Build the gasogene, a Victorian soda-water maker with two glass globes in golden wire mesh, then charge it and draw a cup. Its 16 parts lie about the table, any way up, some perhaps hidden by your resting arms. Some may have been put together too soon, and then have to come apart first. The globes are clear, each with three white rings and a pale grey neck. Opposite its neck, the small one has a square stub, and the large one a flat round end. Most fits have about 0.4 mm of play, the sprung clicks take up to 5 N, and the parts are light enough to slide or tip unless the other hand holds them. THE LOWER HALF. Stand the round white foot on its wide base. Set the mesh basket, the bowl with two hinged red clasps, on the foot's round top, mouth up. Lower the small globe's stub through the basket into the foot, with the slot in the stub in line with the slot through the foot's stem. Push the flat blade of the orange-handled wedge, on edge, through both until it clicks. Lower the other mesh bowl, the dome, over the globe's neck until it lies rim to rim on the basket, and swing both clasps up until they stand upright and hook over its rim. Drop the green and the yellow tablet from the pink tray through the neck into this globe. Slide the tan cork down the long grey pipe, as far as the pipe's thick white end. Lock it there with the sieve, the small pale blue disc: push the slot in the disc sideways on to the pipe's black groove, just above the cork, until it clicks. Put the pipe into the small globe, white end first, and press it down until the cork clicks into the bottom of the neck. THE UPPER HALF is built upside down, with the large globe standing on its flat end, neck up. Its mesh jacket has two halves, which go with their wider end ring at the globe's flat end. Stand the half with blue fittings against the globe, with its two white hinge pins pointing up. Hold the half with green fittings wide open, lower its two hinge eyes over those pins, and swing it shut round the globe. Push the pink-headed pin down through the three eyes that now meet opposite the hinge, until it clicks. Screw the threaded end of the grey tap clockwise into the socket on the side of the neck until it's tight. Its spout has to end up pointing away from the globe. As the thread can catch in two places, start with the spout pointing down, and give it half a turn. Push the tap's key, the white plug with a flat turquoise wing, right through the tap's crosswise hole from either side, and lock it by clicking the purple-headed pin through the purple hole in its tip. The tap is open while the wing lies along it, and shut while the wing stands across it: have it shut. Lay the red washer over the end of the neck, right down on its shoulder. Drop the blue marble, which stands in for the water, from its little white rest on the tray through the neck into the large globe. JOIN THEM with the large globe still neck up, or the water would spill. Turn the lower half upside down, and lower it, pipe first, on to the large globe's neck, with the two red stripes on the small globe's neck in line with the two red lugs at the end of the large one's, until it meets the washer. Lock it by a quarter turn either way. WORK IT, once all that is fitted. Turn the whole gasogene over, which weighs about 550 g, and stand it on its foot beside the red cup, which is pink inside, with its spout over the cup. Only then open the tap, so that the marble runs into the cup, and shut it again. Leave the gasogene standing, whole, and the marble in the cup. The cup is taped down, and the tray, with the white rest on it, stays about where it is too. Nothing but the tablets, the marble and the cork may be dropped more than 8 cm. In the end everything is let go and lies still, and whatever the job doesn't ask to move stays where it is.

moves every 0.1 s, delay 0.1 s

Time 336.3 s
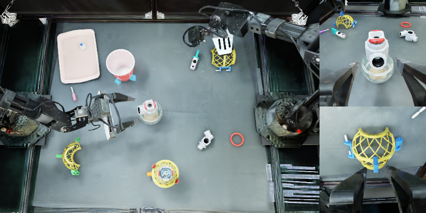C574 R563714370527596505494496600028 L483707309594526523525499403059

R503509499
R503510499
R503508499
R503507499
R502506500
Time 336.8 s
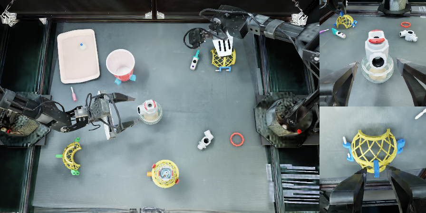C574 R564716370527596505494496600028 L483707309594526523524499403059

R502505499
R502503499
R501502499
R501502499
R501502499
R501502499
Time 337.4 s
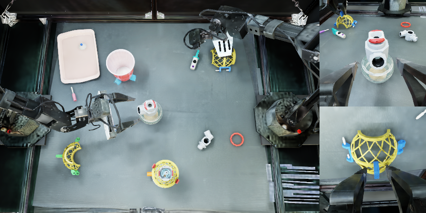C574 R564717370528596505494496600028 L483707309594526523524499403059

hold
hold
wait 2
R500501500500500500472
R500500500500500500473
R500500500500500501486
